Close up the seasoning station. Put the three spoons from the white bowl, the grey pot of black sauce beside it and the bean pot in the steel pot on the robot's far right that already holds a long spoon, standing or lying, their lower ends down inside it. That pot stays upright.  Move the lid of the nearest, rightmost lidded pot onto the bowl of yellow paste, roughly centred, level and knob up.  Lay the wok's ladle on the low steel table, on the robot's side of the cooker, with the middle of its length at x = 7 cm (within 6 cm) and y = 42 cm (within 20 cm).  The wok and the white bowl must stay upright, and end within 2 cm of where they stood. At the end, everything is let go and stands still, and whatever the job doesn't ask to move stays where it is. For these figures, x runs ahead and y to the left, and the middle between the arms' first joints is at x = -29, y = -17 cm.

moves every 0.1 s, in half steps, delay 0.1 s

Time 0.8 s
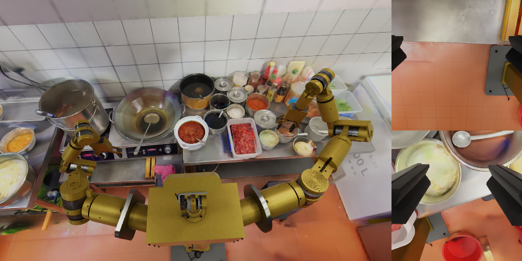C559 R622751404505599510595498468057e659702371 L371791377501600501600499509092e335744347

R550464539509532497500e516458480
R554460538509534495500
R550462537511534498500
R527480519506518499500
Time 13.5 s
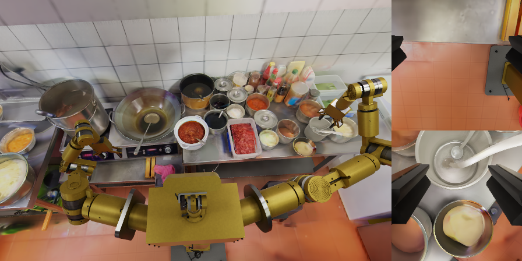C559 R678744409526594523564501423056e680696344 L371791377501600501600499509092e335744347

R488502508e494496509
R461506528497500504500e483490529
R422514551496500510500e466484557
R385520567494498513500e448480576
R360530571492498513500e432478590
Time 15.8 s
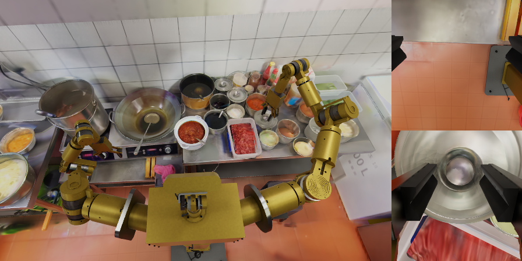C559 R606766434500600502555501416043e641690380 L371791377501600501600499509092e335744347

R500510498497500504460
R502502498500500502460
R504500501500500500468
R502498498500500498474
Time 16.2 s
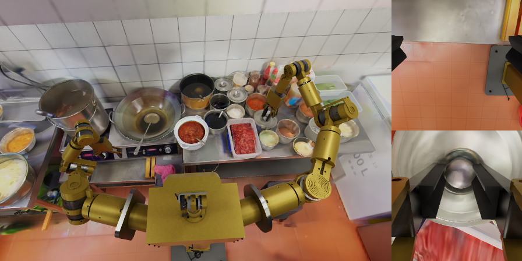C559 R605767434497600500554502416026e642692380 L371791377501600501600499509092e335744347

R500500500500500500474
R500500500500500500474
R500480500
R500458500
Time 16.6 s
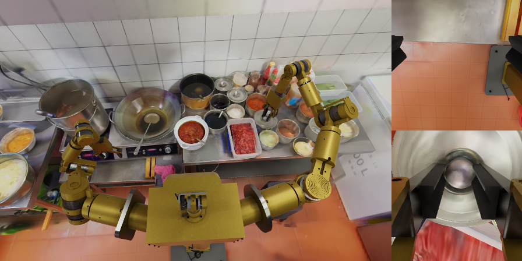C559 R606767434498600500554501416026e641691380 L371791377501600501600499509092e335744347

R498438502
R497428504
R495454505
R495486505
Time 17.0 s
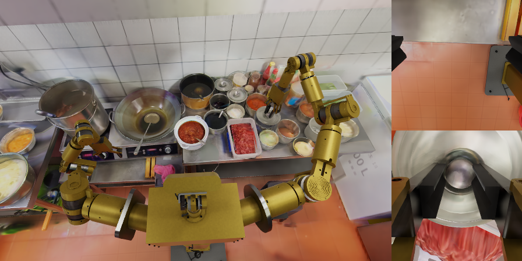C559 R606756433498600500554500416026e639686380 L371791377501600501600499509092e335744347

hold
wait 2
R509498497e509502495
R535498488e533504487
R567498475502500502490e564510471
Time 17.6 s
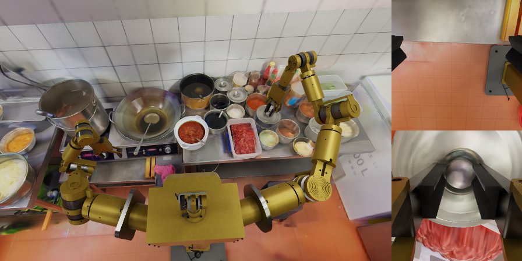C559 R607754433498600500555501416026e640685379 L371791377501600501600499509092e335744347

R596498462e589516455
R619500446e602522439
R628504429502502500490e611526422
R629512411e612532404
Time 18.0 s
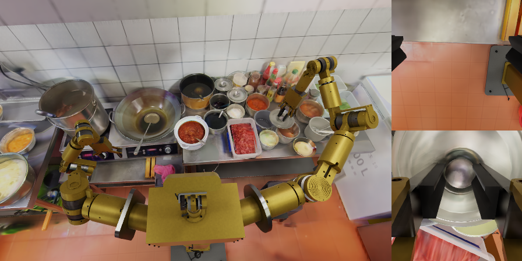C559 R627754423498600501556502417026e657688369 L371791377501600501600499509092e335744347

R627516398e606536393
R614520392e590536390
R598522393e574534391
R576520404498502498490e553530406
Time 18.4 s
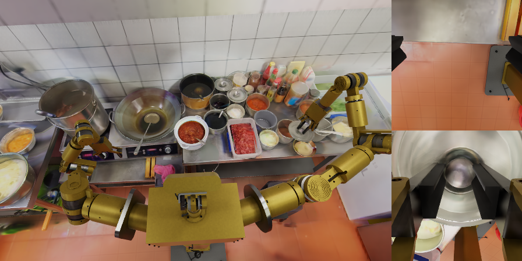C559 R651758403498600501556502417026e676695350 L371791377501600501600499509092e335744347

R554518424e535524427
R530510455e520516455
R513504482e507506481
R503502496
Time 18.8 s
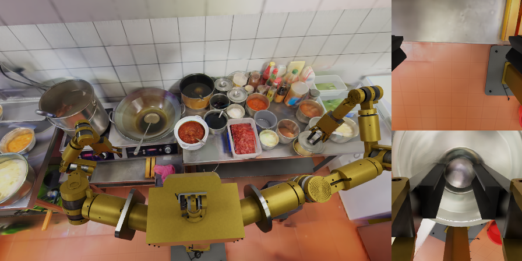C559 R661761389499600500555501417026e684699336 L371791377501600501600499509092e335744347

hold
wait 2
R500512500
R500524500
R500516498
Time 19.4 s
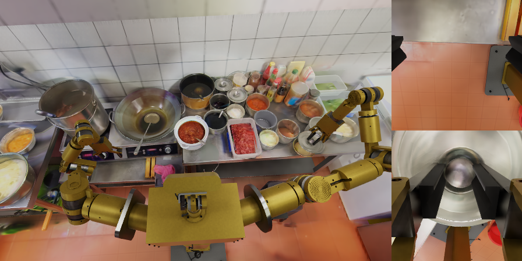C559 R661762390499600501555502417026e684699335 L371791377501600501600499509092e335744347

R500516498
R500526500
R503530496
R503518496
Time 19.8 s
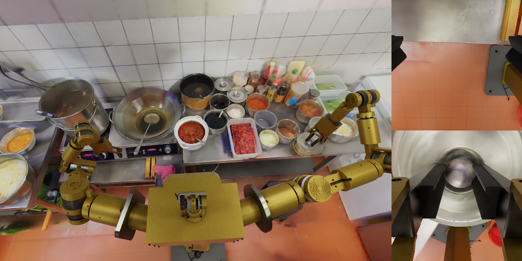C559 R661767390499600501555502417026e685700333 L371791377501600501600499509092e335744347

R500518500
R495524503
R496528501
R498528502
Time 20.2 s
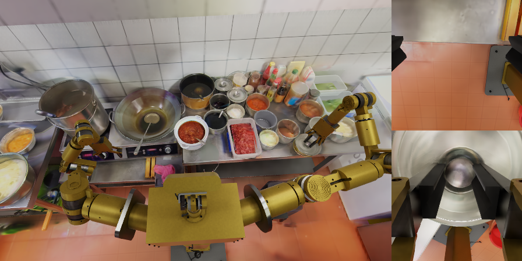C559 R660771390499600501555502417026e685701332 L371791377501600501600499509092e335744347

R498528502
R498526502
R500514498498502500518
R500504498498502500518
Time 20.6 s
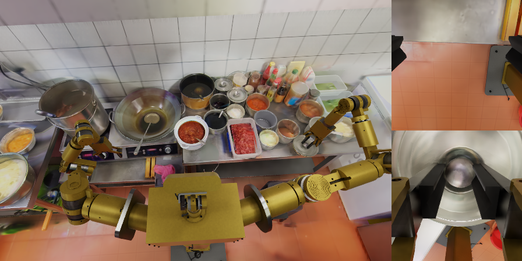C559 R660776391499600501555502417027e685701332 L371791377501600501600499509092e335744347

R500500500500500500516
R500500500500500500505
hold
hold
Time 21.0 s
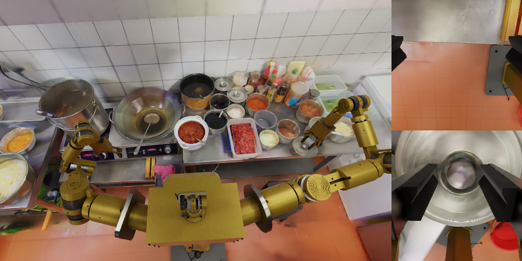C559 R660777391499600501555501416042e685701332 L371791377501600501600499509092e335744347

hold
R500478500
R500454500
R493434507505500497500
R486420510508500491500
R481416513510498490500
